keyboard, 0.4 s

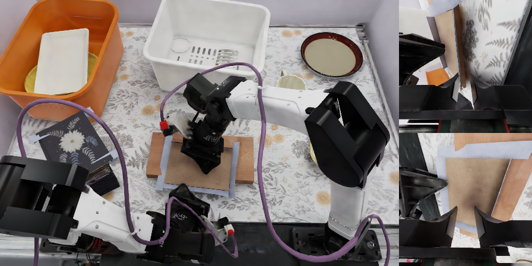R 4 722 308, -42 87 -27, 5 32 95, 40. L -49 747 237, 33 54 77, -8 83 -55, 25. Camera 775, -1 88 48, 100 1 0

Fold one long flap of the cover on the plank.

R> x1 L> a1 f1
